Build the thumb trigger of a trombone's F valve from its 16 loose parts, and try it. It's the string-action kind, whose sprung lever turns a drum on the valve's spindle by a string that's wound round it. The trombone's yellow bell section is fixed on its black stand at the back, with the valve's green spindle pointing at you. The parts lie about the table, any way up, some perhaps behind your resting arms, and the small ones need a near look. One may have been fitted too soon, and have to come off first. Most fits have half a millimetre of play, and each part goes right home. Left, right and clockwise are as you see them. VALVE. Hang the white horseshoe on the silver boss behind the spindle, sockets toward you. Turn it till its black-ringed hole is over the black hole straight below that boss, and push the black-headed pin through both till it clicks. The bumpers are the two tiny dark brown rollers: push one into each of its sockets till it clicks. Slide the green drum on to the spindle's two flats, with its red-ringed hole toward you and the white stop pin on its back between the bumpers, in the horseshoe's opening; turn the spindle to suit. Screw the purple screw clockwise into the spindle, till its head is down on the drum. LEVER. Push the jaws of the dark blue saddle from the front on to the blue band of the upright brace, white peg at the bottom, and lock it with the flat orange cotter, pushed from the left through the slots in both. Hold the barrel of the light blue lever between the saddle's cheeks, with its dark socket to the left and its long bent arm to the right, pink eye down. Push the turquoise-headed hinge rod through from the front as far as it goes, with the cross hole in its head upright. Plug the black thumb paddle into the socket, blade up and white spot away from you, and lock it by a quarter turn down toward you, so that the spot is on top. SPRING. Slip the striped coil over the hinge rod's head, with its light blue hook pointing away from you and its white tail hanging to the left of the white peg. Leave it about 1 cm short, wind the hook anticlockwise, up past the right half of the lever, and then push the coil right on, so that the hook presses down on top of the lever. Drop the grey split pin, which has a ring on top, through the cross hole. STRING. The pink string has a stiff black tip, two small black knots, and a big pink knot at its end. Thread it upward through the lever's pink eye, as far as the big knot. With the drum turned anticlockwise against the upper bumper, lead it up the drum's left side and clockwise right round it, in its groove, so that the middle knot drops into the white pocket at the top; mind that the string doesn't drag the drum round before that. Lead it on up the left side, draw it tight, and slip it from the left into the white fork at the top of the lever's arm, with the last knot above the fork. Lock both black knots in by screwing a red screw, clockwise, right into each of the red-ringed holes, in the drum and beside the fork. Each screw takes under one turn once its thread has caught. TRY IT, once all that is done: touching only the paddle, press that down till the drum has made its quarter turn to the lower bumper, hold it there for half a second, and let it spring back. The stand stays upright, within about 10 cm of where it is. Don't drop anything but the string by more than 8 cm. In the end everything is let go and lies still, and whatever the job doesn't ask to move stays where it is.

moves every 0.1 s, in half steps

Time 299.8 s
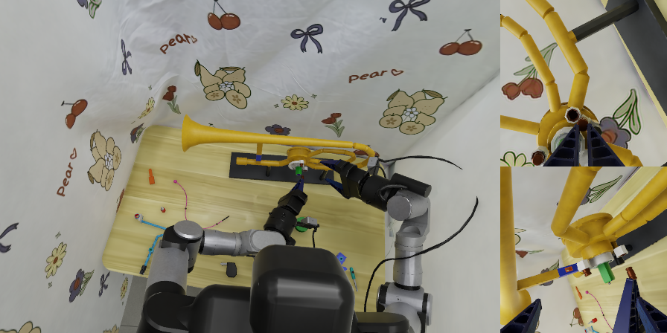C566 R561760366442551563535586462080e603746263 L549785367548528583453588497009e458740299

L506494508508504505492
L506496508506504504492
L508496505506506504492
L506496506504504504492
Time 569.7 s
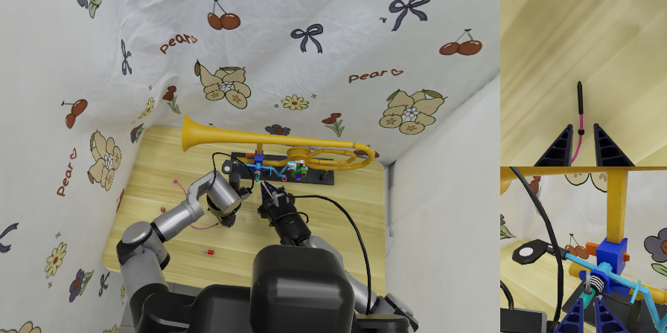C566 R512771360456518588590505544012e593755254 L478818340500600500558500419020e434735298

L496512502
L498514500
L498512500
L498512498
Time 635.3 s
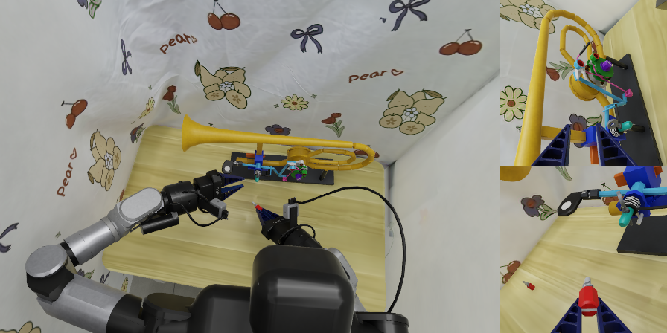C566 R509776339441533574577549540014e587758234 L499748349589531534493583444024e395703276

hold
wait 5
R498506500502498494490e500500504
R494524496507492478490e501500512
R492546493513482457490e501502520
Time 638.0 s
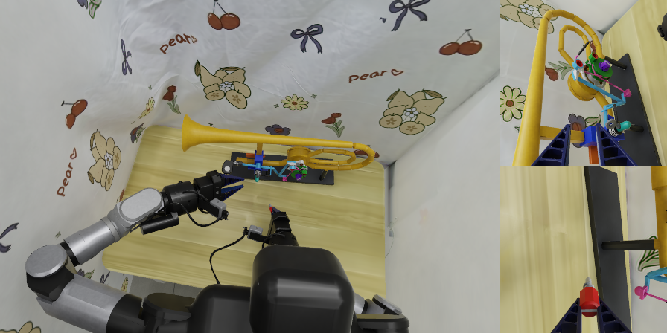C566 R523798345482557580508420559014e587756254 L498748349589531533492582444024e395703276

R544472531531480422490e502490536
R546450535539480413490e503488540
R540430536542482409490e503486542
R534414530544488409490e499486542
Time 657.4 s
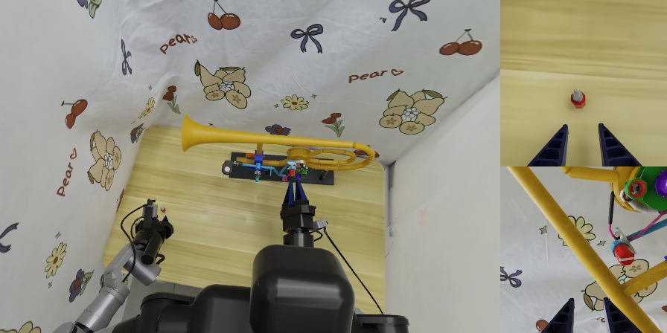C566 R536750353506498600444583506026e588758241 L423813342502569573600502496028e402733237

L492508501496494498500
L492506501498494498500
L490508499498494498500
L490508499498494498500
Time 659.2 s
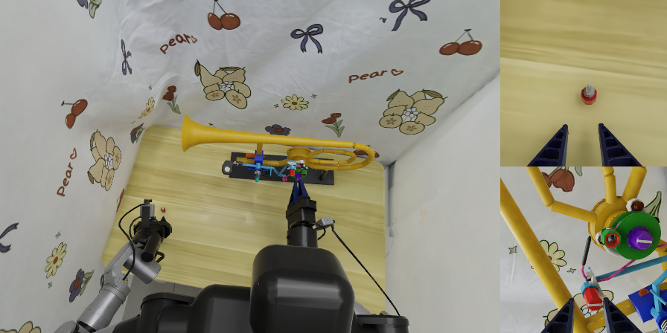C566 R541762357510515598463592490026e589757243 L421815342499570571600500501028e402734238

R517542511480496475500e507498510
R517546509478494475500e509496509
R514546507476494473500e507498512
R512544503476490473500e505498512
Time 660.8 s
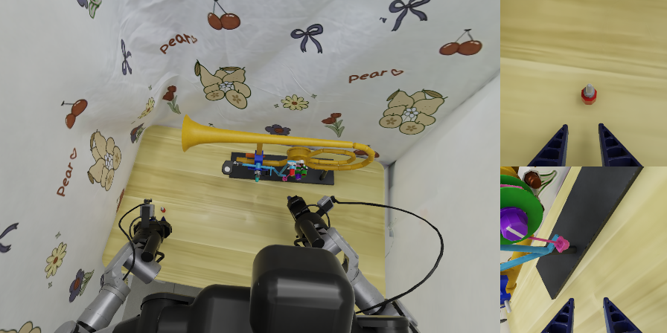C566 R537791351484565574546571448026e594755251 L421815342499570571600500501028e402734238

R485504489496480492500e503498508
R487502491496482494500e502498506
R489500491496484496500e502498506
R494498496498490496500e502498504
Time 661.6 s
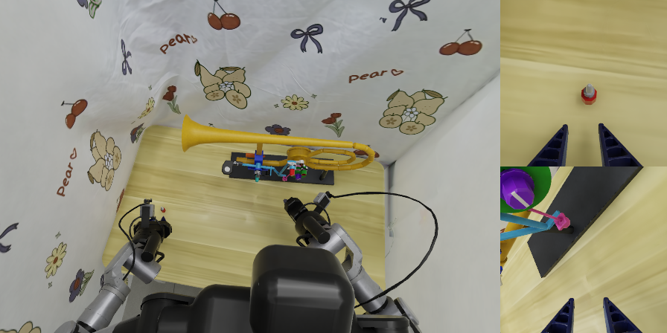C566 R534791349477568569556567452026e594754253 L421815342499570571600500501028e402734238

hold
hold
R496500498500498500500e500500500
R492500495500492498500e500500502
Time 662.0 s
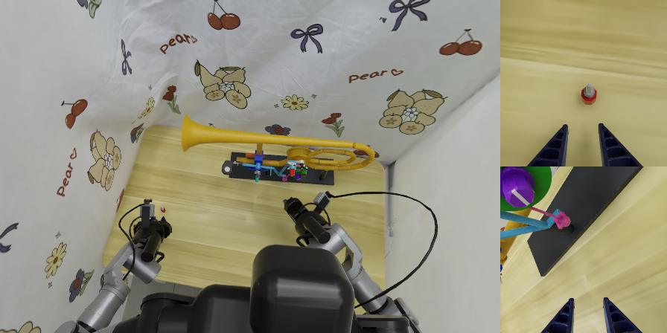C566 R534791348476568569557567453026e595754253 L421815342499570571600500501028e402734238

R485500489498482494500e500498504
R483498485498476494500e503496508
R477492483498470494500e505496510
R475488480500464494500e505496512
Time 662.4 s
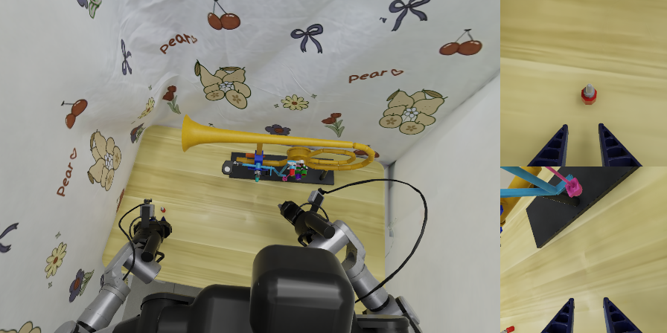C566 R529790344465571561569564466026e595753254 L421815342499570571600500501028e402734238

R471482478502460494500e507494512
R468480472504456496500e507494512
R466474472508454497500e507494512
R468472470508456499500e507494512
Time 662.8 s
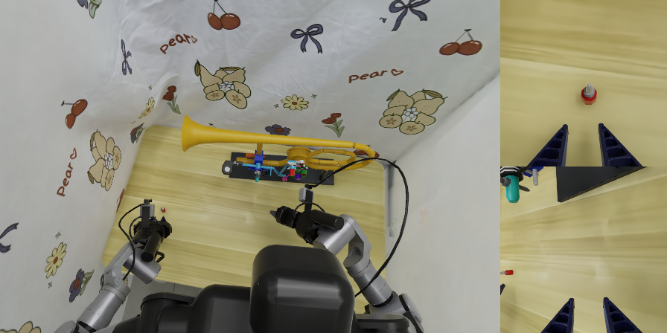C566 R521786337448570549578563494026e596752256 L421815342499570571600500501028e402734238

R468466470510458501500e505494514
R474464474512460501500e505494512
R476466475512464503500e505494512
R481470479510470503500e505496510
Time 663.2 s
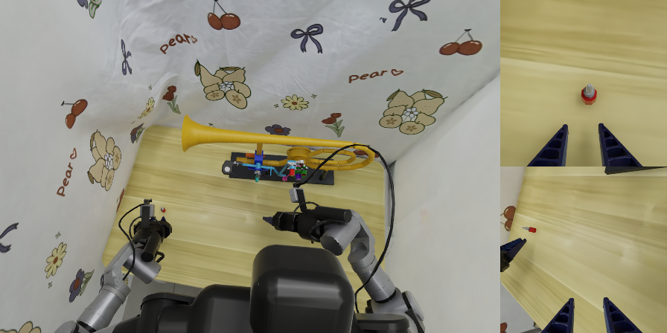C566 R515779331434565537574564522026e597751258 L421815342499570571600500501028e402734238

R487480485508478501500e503496508
R496488492506488502500e502498504
R500496498e502500500
hold
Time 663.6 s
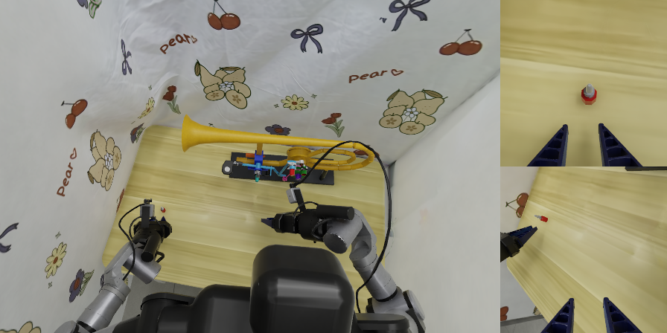C566 R513776329430563534571563530026e598751259 L421815342499570571600500501028e403734238

hold
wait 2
L504498502498494500500
L506496506498488500500
L511492509502488500500
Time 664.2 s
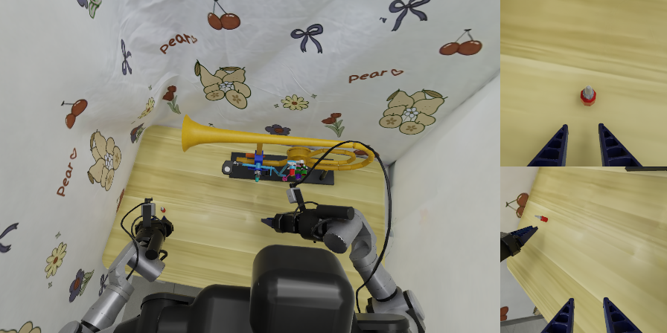C566 R513776329430563534571563530026e598751259 L422815343495571570600500507028e404736238

L508494507502488500500
L508494505500488500500
L508494507500488500500
L506496506500492500500
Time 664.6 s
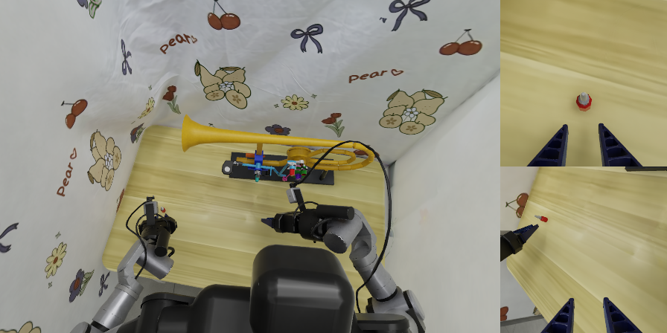C566 R513776329430563534571563530026e598751259 L423814344489571570599500515028e408741238

L502498502
hold
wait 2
L497510510
L495518518
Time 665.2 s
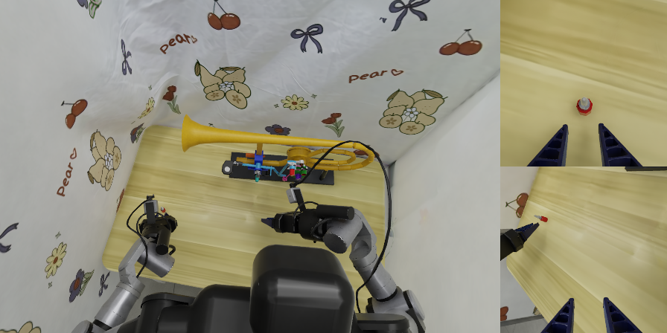C566 R513776329430563534571563530026e598751259 L423815346488571570599500516028e409742239

L499518518
L501518512
L503516510
L501514508
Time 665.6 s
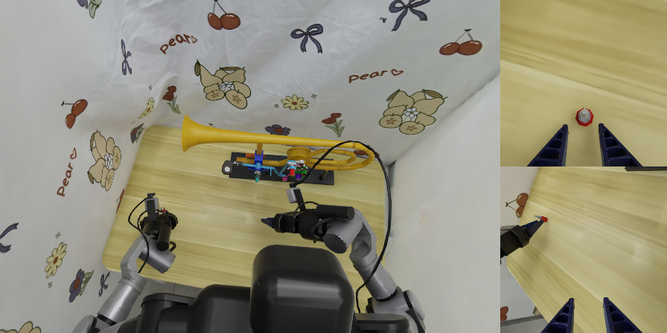C566 R513776329430563534571563530026e598751259 L422818348488571570599500517028e411743242

L500508506
L502508504
L502510506
L503510508
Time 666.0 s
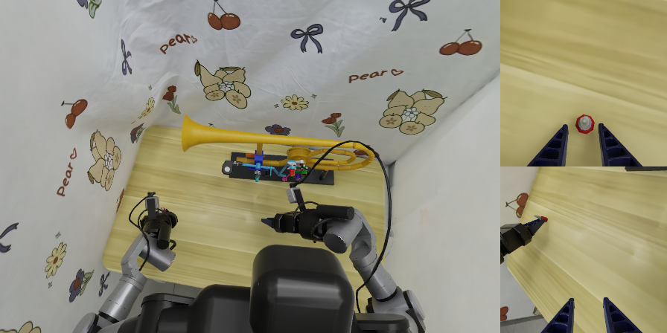C566 R513776329430563534571563530026e598751259 L422819350488571570599500517028e411744244

L502510506
L502508504
L502504500
hold
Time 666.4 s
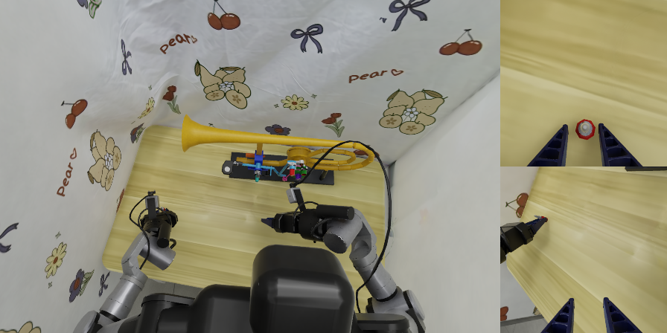C566 R513776329430563534571563530026e598751259 L422820351488571570599500517028e411745245

L504502500500500500472
L502502498500500500472
L502502498500500500485
L502502498500500500485
L502502498500500500485
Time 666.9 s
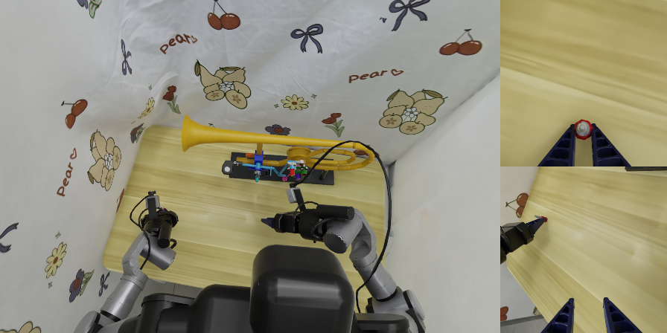C566 R513776329430563534571563530026e598751259 L422820351488570570599500517015e411744245

hold
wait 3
R514492499 L502474498498500498490
R526484498 L506444498496500496490
R518488501 L518440503493500488490
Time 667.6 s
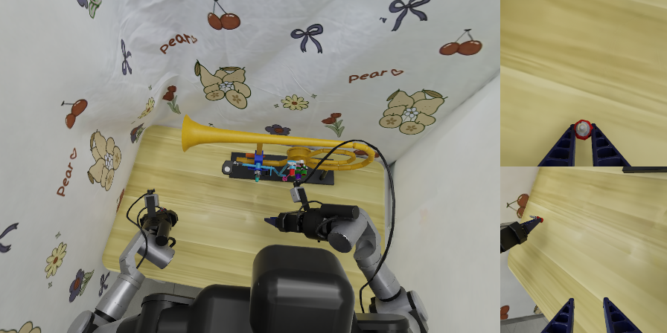C566 R516774329430563534571563530026e599750259 L424814349491573567599497517015e408741245

R506496500 L532456500489498481490
L542466499484498475490
L548472501482498471490
L546474501482498473490
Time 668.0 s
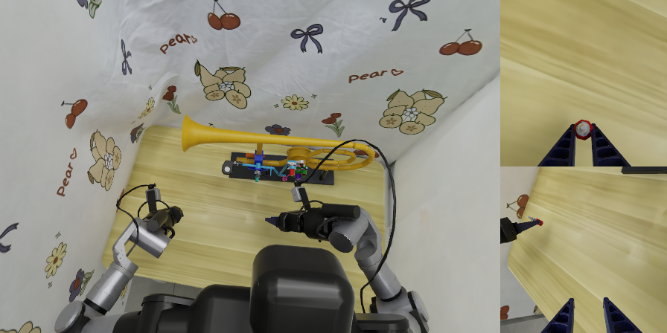C566 R517774330430563534571563530026e600750259 L434809347506583556596480520015e403736251

L546474499480498473490
L546474499480496471490
L544474501482496471490
L544476499480496473490
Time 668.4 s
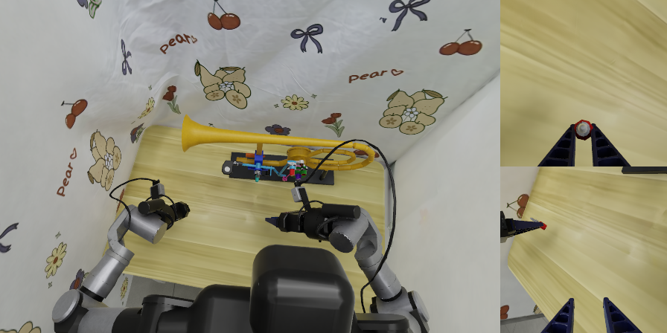C566 R517774329430563534571563530026e600750259 L446805344524587542588462528015e402734258

L544478499480496473490
L546476501482498471490
L546478499480496471490
L546478499480496471490
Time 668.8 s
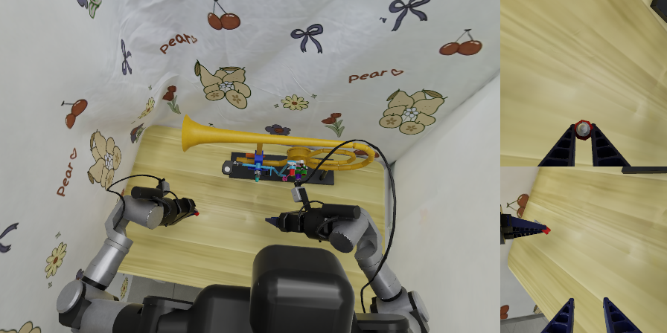C566 R517774329430563534571563530026e600750259 L457802342543586528578449537015e404734264

L546478499480496471490
L546478499480496471490
L548476499480496471490
L548478497480496471490
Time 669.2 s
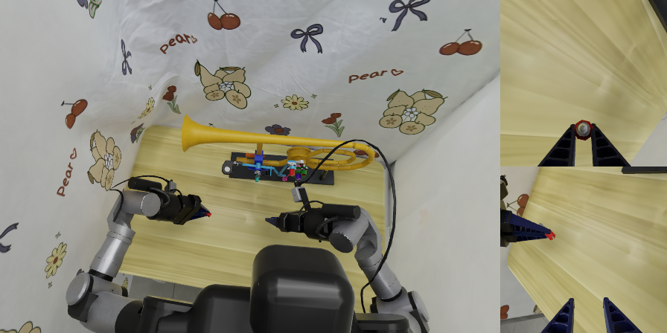C566 R517774329430563534571563530026e600750259 L468797340561578516564440548015e408736269

L548478497480496469490
L548480497480496469490
L548478497480496471490
L548478497480496471490
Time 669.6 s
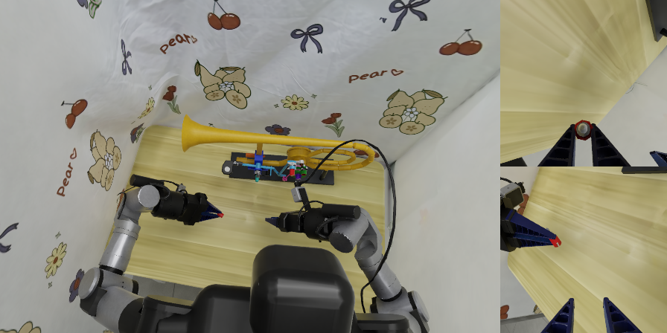C566 R517774329430563534571563530026e600750259 L479793338577563507548435559015e413740273

L550478495480496469490
L550480495478496469490
L548480495478498469490
L548480495480498469490
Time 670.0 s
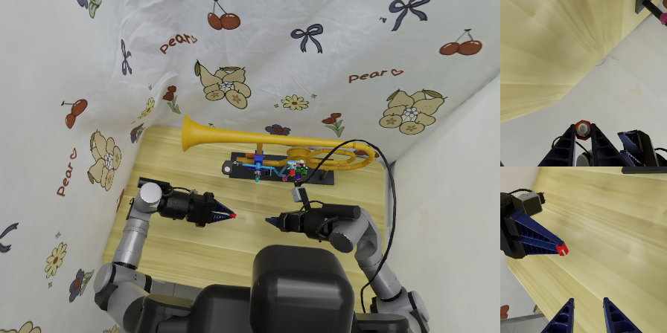C566 R517774329430563534571563530026e600750259 L491789336590544499531437571015e420744276

L550480495480496471490
L550480495478496471490
L550480493478496469490
L528490498489498483490
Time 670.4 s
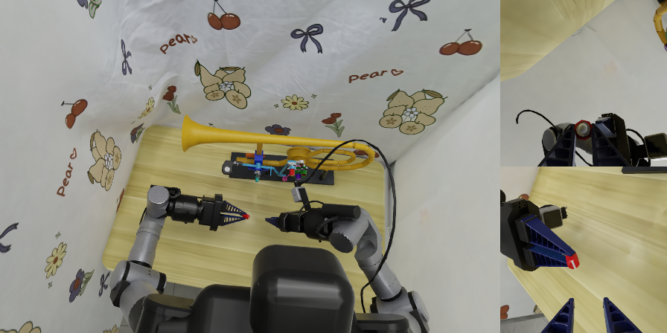C566 R517774329430563534571563530026e600750259 L501786334597524497517443581015e428748278

L522490499491498487490
L530482498487498481490
L530486498487498481490
L514490503493498490490
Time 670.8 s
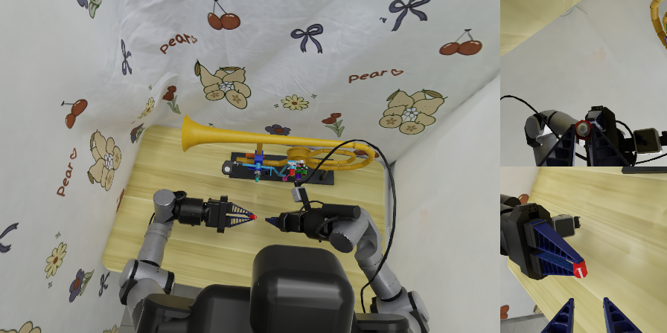C566 R517774329430563534571563530026e600750259 L506783333599512496510449586015e433750279

L512492503496500492490
L514490501495500490490
L514490501495498490490
L510492501496498492490
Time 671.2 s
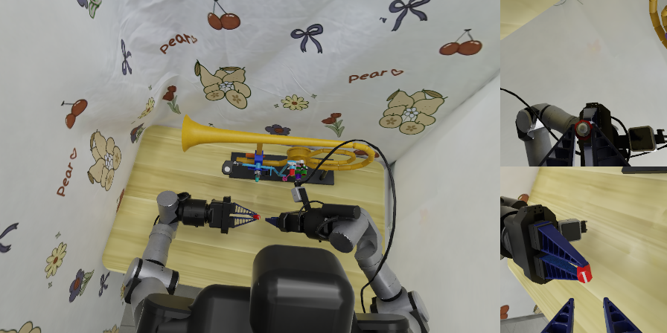C566 R517774329430563534571563530026e600750259 L509782332600506496506452588015e436751280

L508492501496498492490
L508492501497498492490
L508492503498500494490
L508492503498500494490
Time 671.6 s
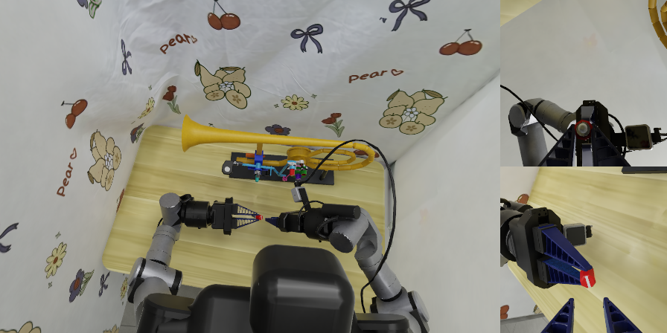C566 R517774329430563534571563530026e600750259 L511781332600501496504455589015e438751280

L506492504
L502496502
L498496504
L498498504
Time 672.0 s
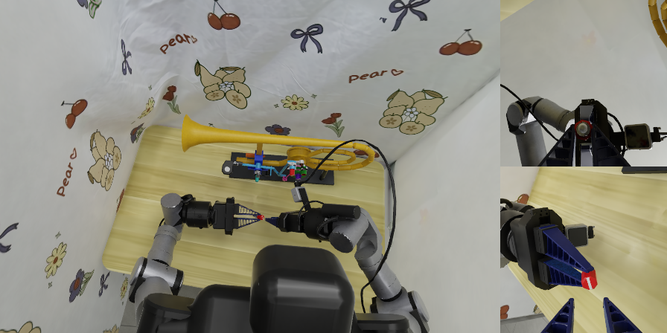C566 R517774329430563534571563530026e600750259 L512781332600500496503455589015e439751281

L498498504
L498496504
L498496502
hold
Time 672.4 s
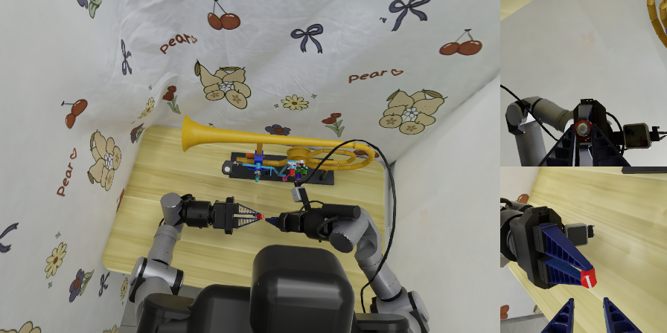C566 R517774329430563534571563530026e600750259 L512781332600500497503455589015e439751281

hold
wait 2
R490510505
R482518507500500504500
R484514505
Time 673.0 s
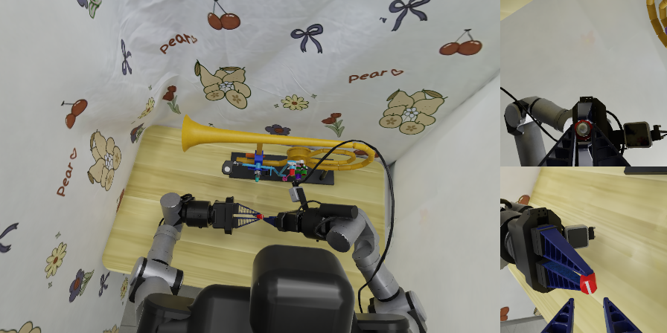C566 R515776330429562534571564530026e598751259 L512781332600500497503455589015e439751281

R488514503
R486512505
R486510505498498502500
R490506505
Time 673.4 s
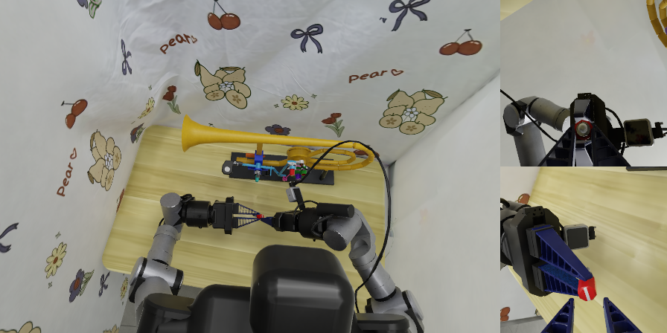C566 R513778331429562533570565530026e597751259 L512781332600500497503455589015e439751281

R492506506
R490506505
R488506505
R488506505
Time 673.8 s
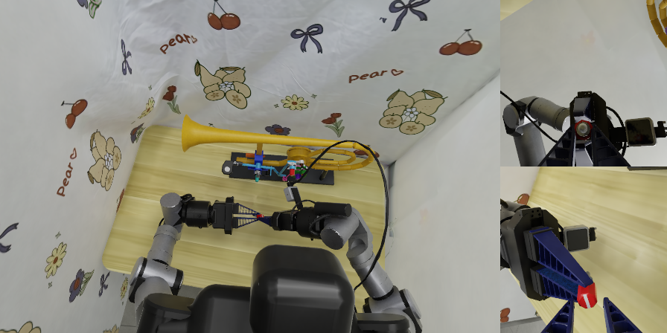C566 R511780332428562533570565530026e596752260 L512781332600500497503455589015e439751281

R492504504
R496502502
R496500502
R496500502502500500474
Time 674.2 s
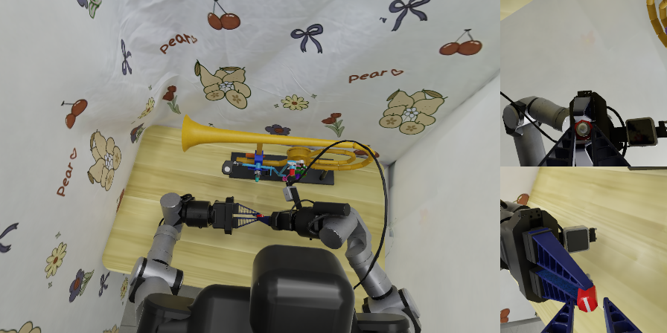C566 R511780332428562533570565530021e595752260 L512781332600500497503455589015e439751281

R498500502502500500474
R498500500500500500486
R500500500500500500486
R500500500500500500486
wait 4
L500500500498500500514
L500500500498500500510
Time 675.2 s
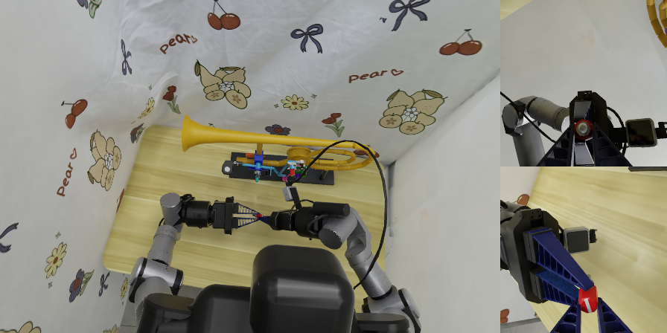C566 R511780332428561533570565530016e595752260 L512781332600500497503455589021e439751281

L500500500500500500507
hold
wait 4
L496502500
L490502501
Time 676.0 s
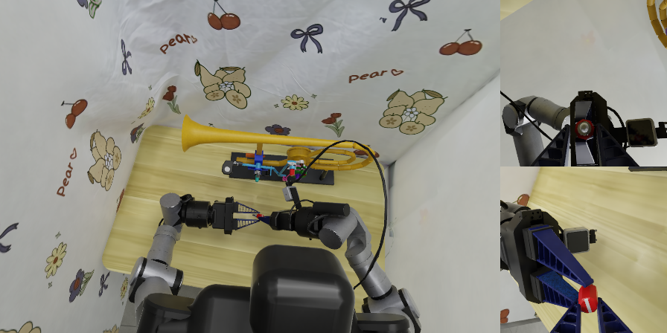C566 R511780332428561533570565530016e595752260 L511781332600500497503456590024e439751281

L484500501
L480498503
L482498503
L486498503
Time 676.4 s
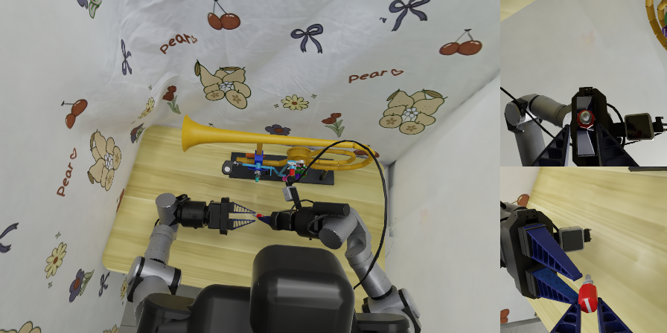C566 R511780332428561533570565530016e595752260 L508781332600500497503456590024e437750281

L488498503
L488498503
L488498503
L490498503
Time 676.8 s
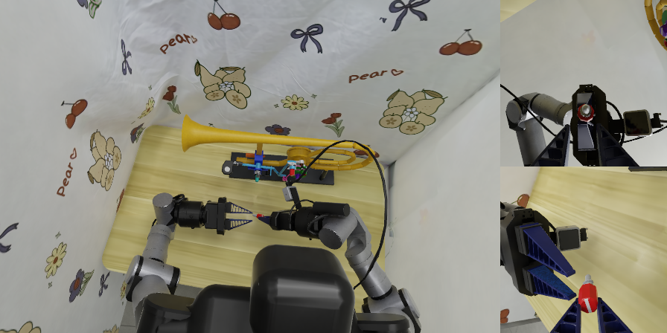C566 R511780332428561533570565530016e595752260 L505781332600500497503456590024e437750282

L492496503
L496496502
hold
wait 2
R500506500502498496490e498500502
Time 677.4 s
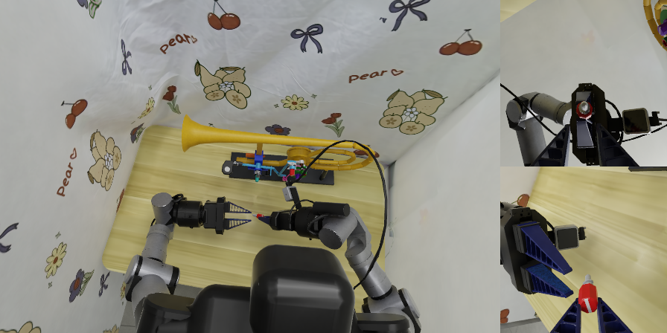C566 R511780332429562533570564531016e595752260 L505781332600500497503456590024e436749282

R504524500507494488490e498500504
R512546497512486475490e499498508
R520564497518480463490e499496514
R530576498523474452490e499494518
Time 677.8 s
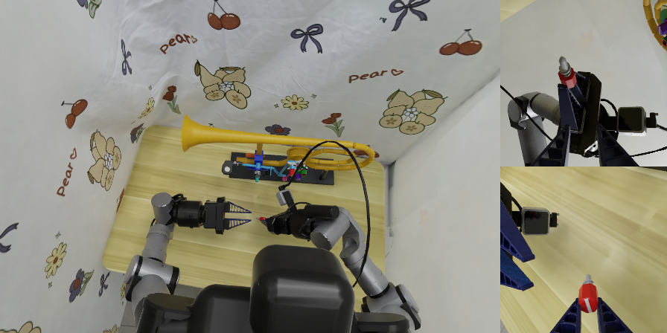C566 R514791332440573533578543546016e595751262 L505781332600500497503456590024e436749282

R540580497525468446490e499494518
R552576503526466442490e497492520
R559568510528464438490e497492520
R563556516528462438490e497492522
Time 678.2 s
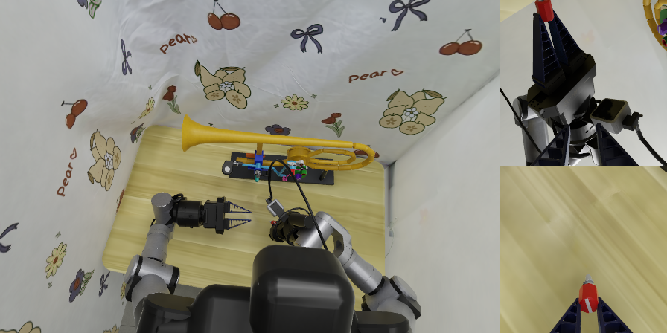C566 R526806334467586538571496570016e594750266 L505781332600500497503455590024e436749282

R563542520526462440490e499492520
R562528522524464442490e499492518
R552516523523468448490e499492516
R543508521519474457490e501494512
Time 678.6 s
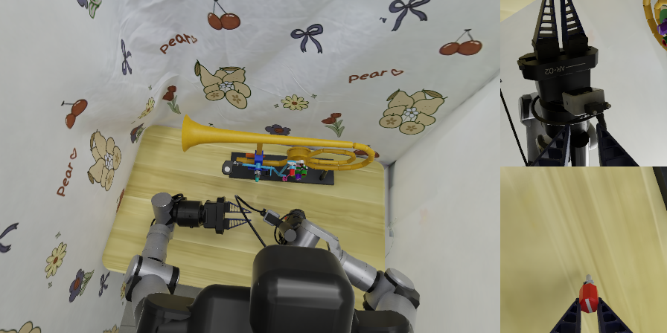C566 R538811339492586550542458580015e594748269 L505781332600500497503455590024e436749282

R533502516514480469490e501496508
R519500511507488482490e502496504
R508500503501496492490e500498504
hold
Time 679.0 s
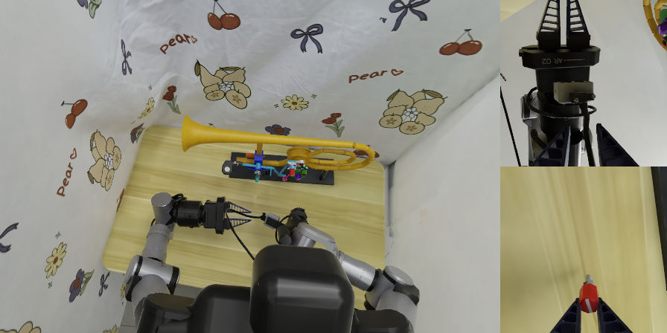C566 R542811341498585553531450581015e594748270 L505781332600500497503455590024e436749282

hold
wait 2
R502498502502498498490e500500500
R510498507505494490490e500500502
R523496515511486477490e500498504
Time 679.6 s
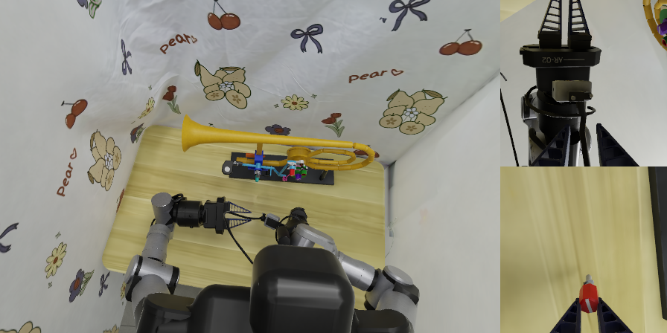C566 R543811343501583556525446580015e594748271 L505781332600500497503455589024e436749282

R533492520516480465490e500496506
R538484526519474455490e501494510
R538476530521470449490e501494512
R538464534525468444490e503492512
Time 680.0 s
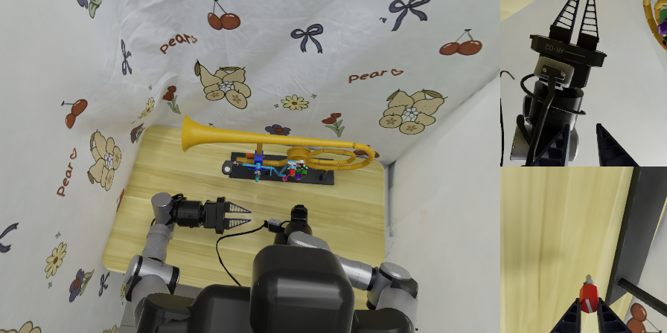C566 R550806349515570570487431571015e594746273 L505781332600500497503455589024e436749282

R532454534528466438490e503492512
R522444531530466436490e501492512
R512436525530468436490e501492512
R501430522532468436490e503490512
